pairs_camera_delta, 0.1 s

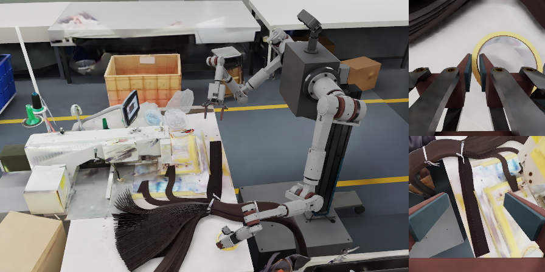R 45 -87 1912, -14 99 1, -97 -13 20, 77. L 68 453 1506, -34 42 84, 80 -34 49, 10. Base. Camera 1277, 0 -83 -56

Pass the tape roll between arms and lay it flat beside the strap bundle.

R: position x=+0 y=+0 z=+0 rotation rx=+0.0 ry=+0.0 rz=+0.0 grip=+1 | L: position x=-2 y=+6 z=+1 rotation rx=-0.1 ry=-0.2 rz=+0.2 grip=-10 | base forward=+0 left=+0 turn_left=+0.0
